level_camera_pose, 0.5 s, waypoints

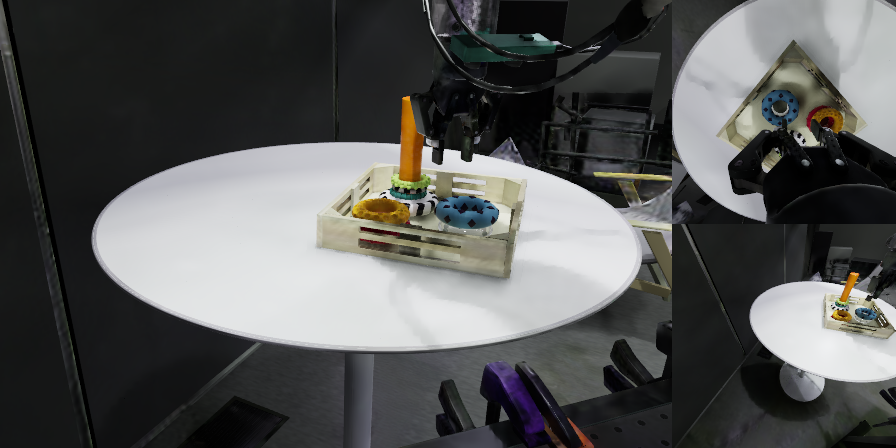R 174 232 843, 0 100 -1, -93 0 -37, 46. Camera 366, 0 38 93, 100 -1 0
R543558461500600499407500463046

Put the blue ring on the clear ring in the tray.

R544557460500600499407500464046
